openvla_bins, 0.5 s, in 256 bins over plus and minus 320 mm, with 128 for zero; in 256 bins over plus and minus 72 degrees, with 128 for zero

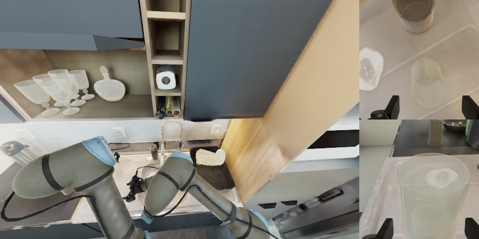R -396 524 847, -88 40 26, -5 -62 78, 87. L -537 382 952, -2 78 62, 43 -55 71, 78. Camera 1042, 3 -78 -62

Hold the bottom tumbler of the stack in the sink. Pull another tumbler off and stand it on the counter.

128 128 128 128 128 128 254 135 129 119 128 128 128 226
